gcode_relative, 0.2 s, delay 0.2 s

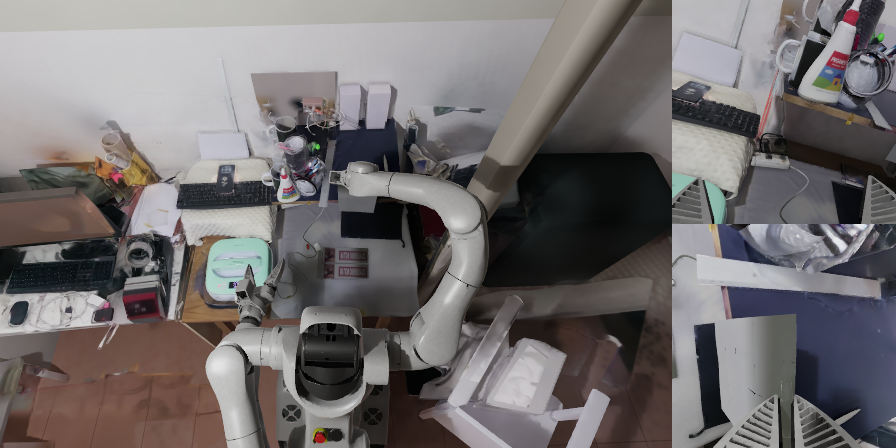R 624 -72 477, 53 -2 -85, 84 -6 53, 8. L 346 245 362, 94 -4 -34, 8 -95 31, 119. Camera -183 -16 1597, 49 1 -87, 3 -100 0

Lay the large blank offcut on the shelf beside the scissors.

T1 G91 G1 X13.8 Y0.5 Z-4.6 A-0.2 B-1.1 C0.4 S2.5
T2 G91 G1 X0.0 Y0.0 Z0.0 A0.0 B0.0 C0.0 S119.3
